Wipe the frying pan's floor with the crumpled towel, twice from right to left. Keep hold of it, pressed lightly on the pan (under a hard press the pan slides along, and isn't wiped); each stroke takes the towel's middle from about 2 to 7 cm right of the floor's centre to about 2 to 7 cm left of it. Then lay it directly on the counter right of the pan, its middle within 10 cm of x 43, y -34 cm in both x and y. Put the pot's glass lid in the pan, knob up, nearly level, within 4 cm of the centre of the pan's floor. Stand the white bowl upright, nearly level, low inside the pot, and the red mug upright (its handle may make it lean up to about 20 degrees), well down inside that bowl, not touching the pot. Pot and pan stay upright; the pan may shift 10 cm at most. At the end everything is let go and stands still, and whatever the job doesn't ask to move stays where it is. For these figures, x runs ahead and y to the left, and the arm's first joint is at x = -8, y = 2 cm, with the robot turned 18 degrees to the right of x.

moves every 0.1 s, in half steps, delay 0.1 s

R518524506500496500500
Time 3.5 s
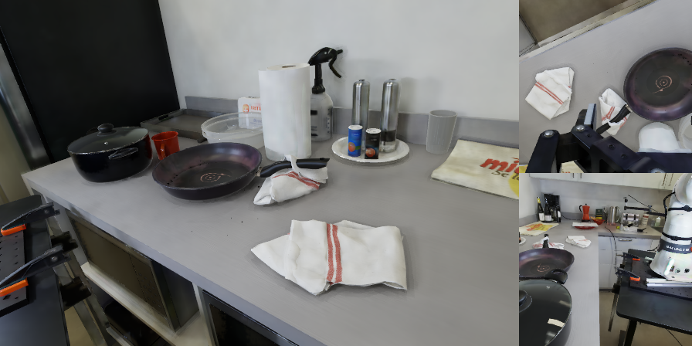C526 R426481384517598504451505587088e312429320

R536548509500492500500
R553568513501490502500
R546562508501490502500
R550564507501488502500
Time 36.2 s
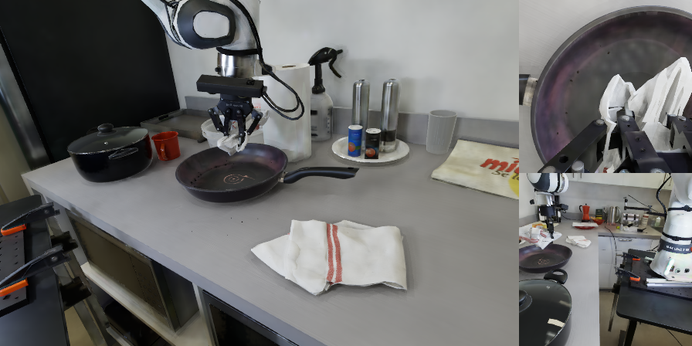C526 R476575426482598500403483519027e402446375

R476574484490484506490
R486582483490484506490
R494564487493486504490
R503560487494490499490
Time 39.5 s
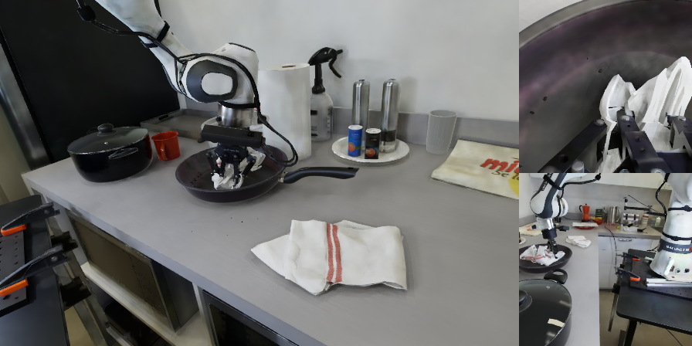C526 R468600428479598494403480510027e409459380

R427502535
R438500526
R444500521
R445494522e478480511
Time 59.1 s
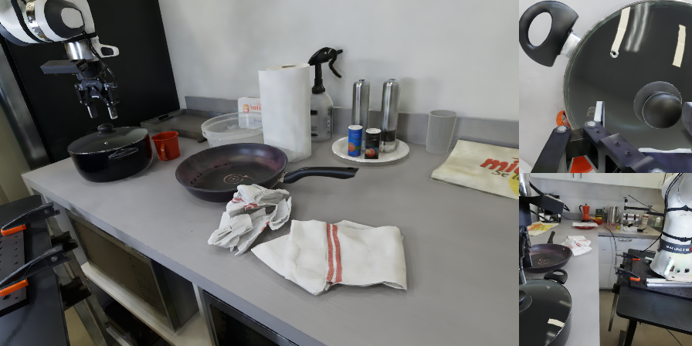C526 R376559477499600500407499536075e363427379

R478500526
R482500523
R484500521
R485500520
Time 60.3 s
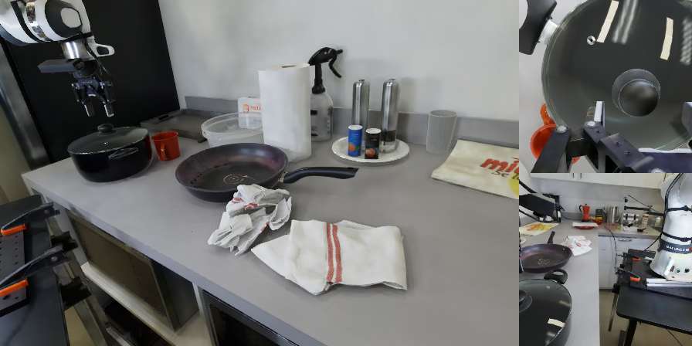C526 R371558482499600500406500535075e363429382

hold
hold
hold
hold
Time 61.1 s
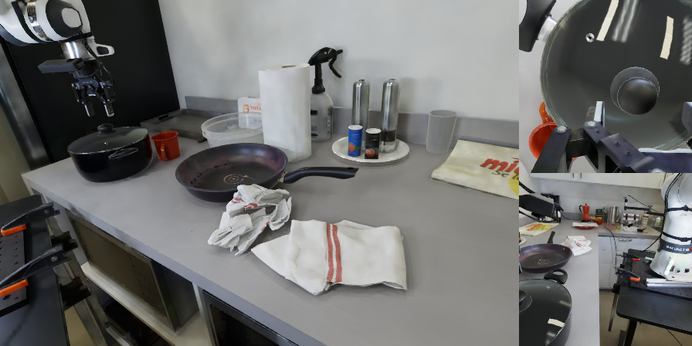C526 R371559482500600500406500534075e363430383

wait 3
R500520500
R498534501
R497546503
R498548507
R499536511
R500530513
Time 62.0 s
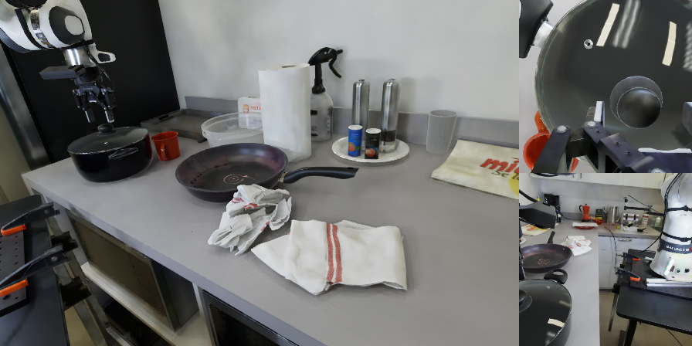C526 R370565481499600497406500534075e364431386

R503524513506500498500
R503522513506500498500
R505522512506500498500
R505522512
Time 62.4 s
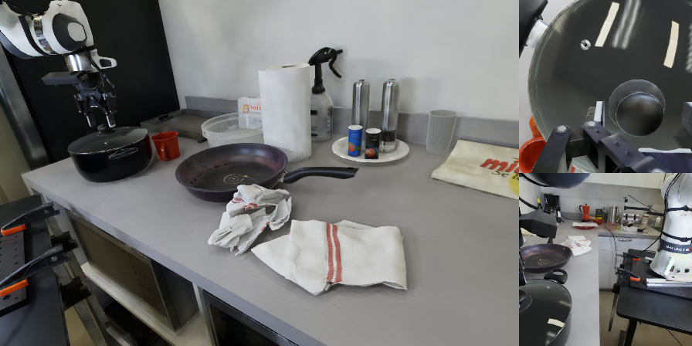C526 R370567482499600498406500533075e365433387

R505524512506502498500
R506518510506502498500
R505512509
R505508509
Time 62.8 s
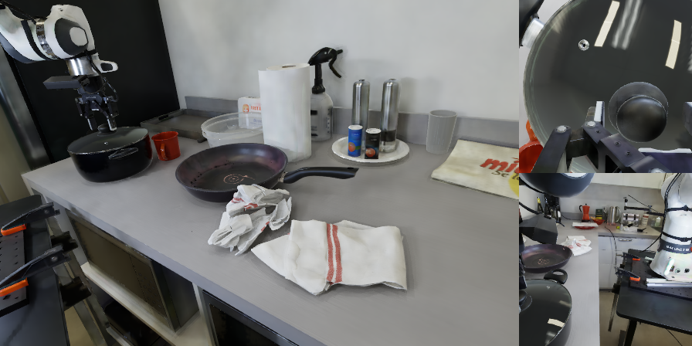C526 R370570482499600498406500533075e366434389

R503504510
R503504510
R503504510
R502504506
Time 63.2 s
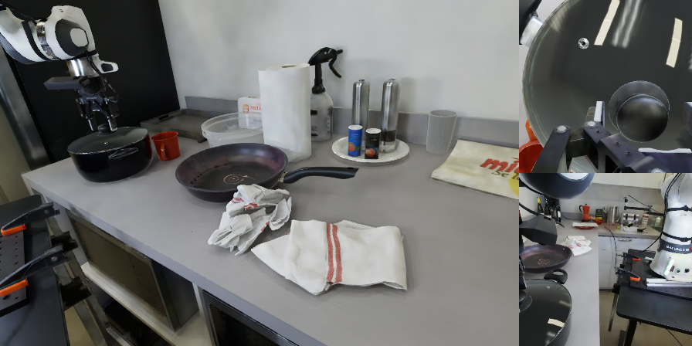C526 R371570483500600499406500534075e366434389

R500504503
hold
hold
hold
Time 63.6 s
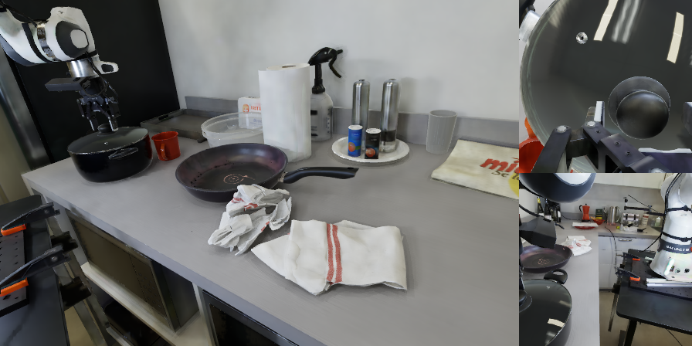C526 R370571483500600500406500534075e365434389

R502498496
R502498496
R502498496
R499498496
R499498496
hold
hold
hold
R502496499
R502496499
R502496499
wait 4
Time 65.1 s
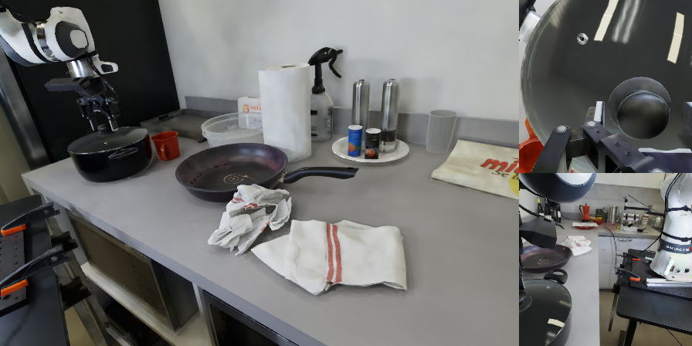C526 R371570483500600500406500534075e365434389

hold
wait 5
R497500500498500501460
R497500500498500501460
R497500500498500501460
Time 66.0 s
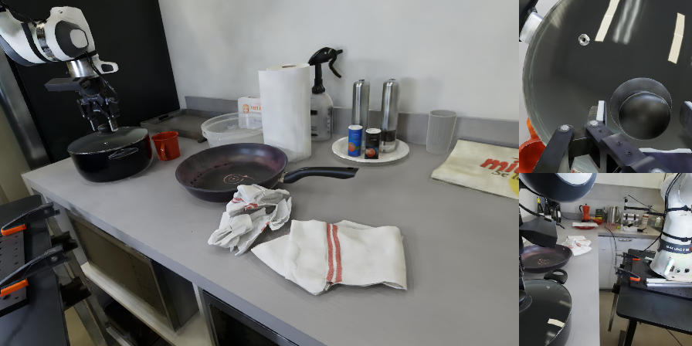C526 R371570483500600500406500534062e365434389

R497500500498500501460
R497500500498500501460
R497502500498500501460
R497502500498500501460
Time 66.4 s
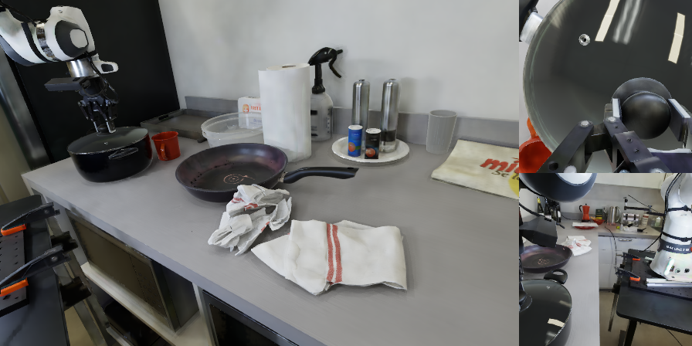C526 R371570483500600500406500534047e365434389

R497502500498500501460
hold
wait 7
R507464499
R517426496500502500490
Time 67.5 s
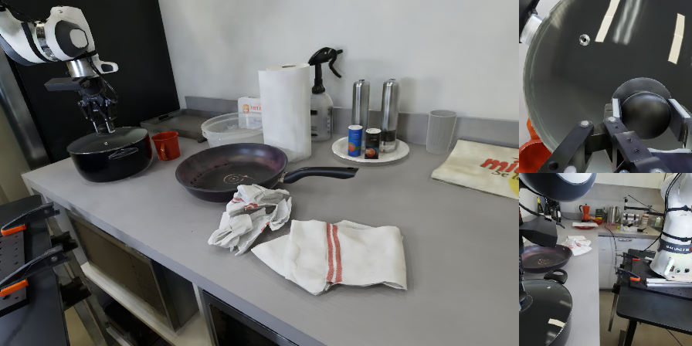C526 R371570482500600499406500534047e365433388

R545420488502504499490
R571418479504504499490
R590426474506504498490
R575446477506502498490
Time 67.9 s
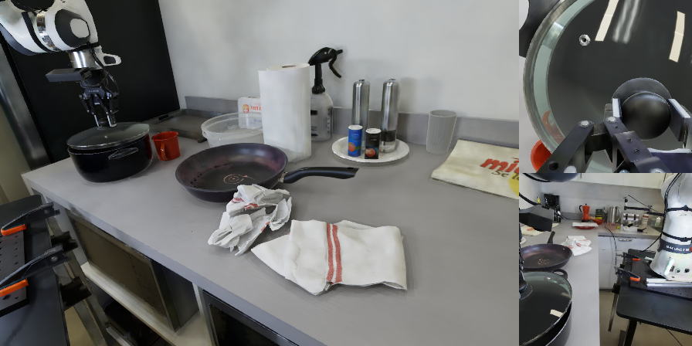C526 R377563480499600497407500536047e366431385

R575462471506502498490
R577474467506502498490
R587478464506502498490
R575476471506502495490
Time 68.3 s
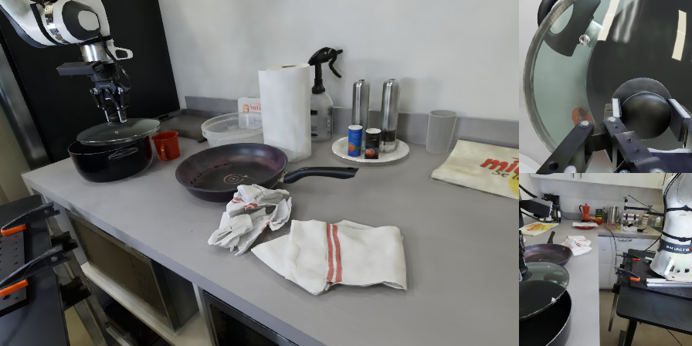C526 R388562476498600497407499538047e368430382

R579476470506502495490
R581476472509502495490
R591476468509502495490
R576476476509502495490
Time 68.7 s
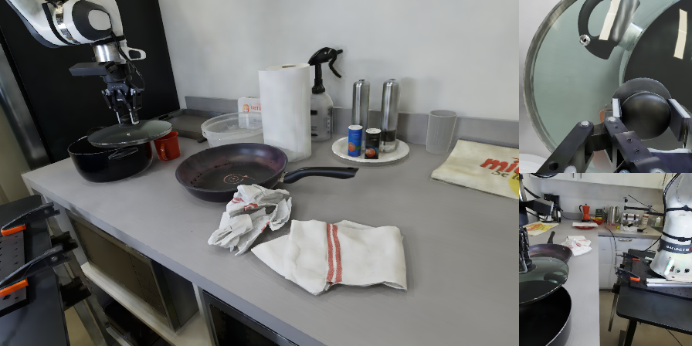C526 R399563471498600496408500539047e371430380

R580476475509502495490
R583478475509502495490
R592480473509504495490
R577478480509502495490
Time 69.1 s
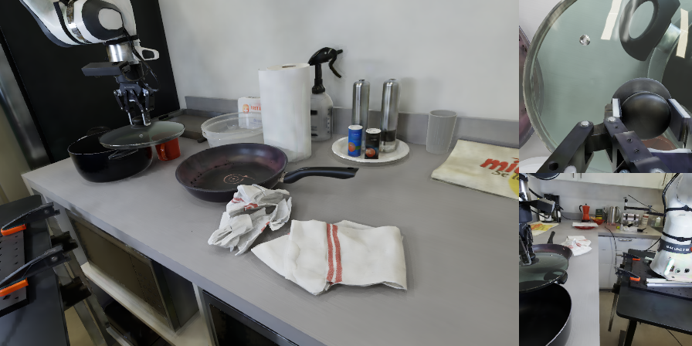C526 R409563466497600496408499540047e374430379

R583480481510502494490
R587480482510502494490
R597482482509504492490
R583482490509502492490
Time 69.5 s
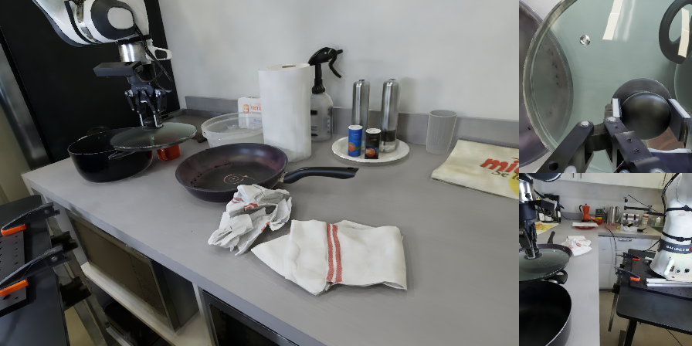C526 R420563461497600496409499542047e376430377

R589484491509502492490
R593488493509502495490
R603490489509502495490
R590492495509502495490
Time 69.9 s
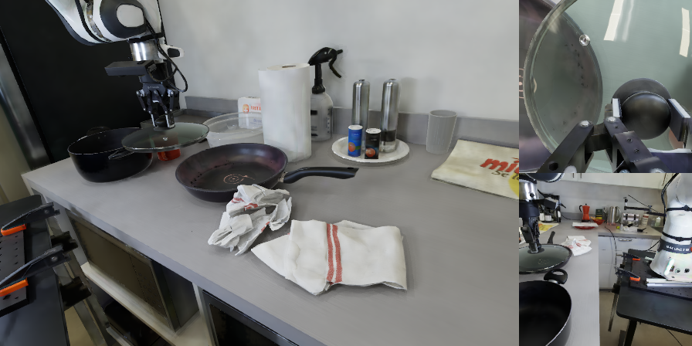C526 R430563457498600497410499543047e379431376

R594492492508502494490
R596492490508502494490
R605492488506502495490
R590490493506502495490
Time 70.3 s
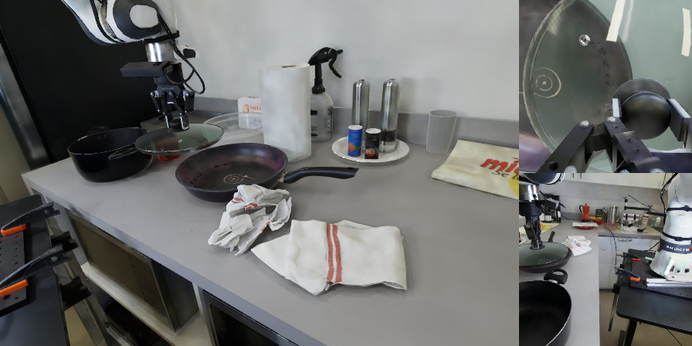C526 R441564453498600497410499544047e383433376

R594492492506502495490
R596494487505502496490
R605494483505502496490
R589492488503502495490
